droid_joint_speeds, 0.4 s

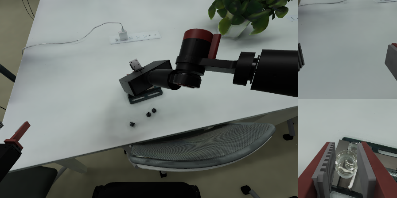R joints -8 108 -27 -41 66 27 50, 593 64 127, 61 44 -66, 59 -81 0, 18. L joints -49 -88 106 -141 27 34 -19, 390 401 133, 93 -1 -37, -1 -100 -1, 70. Camera 249 14 533, 51 -2 -86, 0 -100 2

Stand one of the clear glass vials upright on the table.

[0.08, 0.03, -0.13, -0.03, 0.12, -0.05, -0.83, 0.81, 0.00, 0.00, 0.00, 0.00, 0.00, 0.00, 0.00, 0.00]
